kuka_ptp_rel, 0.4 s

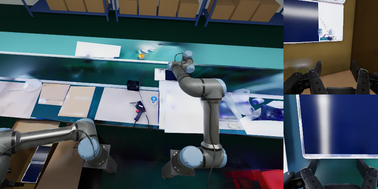R joints -84 -145 -59 -64 91 -86, 827 -356 -3, 4 2 -100, 100 1 4, 80. L joints 28 -153 -79 -56 98 114, -212 916 -224, 1 -33 -95, 3 -94 33, 61. Camera -186 -10 1079, 57 2 -82, 7 -100 2

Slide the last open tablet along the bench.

R: PTP_REL {A1 1.54, A2 0.21, A3 -0.42, A4 0.23, A5 -0.07, A6 1.54}
L: PTP_REL {A1 0.12, A2 2.63, A3 -1.71, A4 -0.78, A5 -0.02, A6 0.07}
L: GRIP(75.4)
